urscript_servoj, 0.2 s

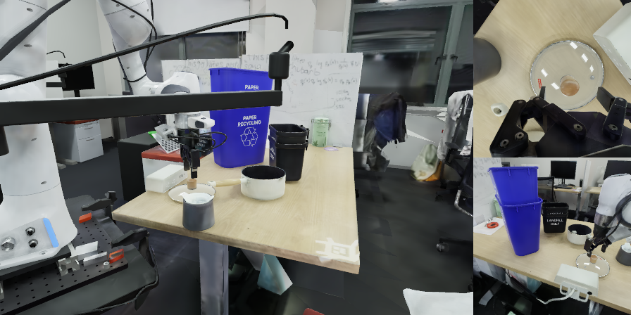R joints -9 11 16 -145 -8 155 27, 457 64 82, 0 -1 -100, 24 97 -1, 86. Camera -32 -777 434, 61 74 -29, 77 -64 1
servoj([-0.1512, 0.1916, 0.2758, -2.5278, -0.1410, 2.7008, 0.4694])
rq_move(7)

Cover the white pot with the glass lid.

servoj([-0.1429, 0.2767, 0.2528, -2.5105, -0.1957, 2.7659, 0.5158])
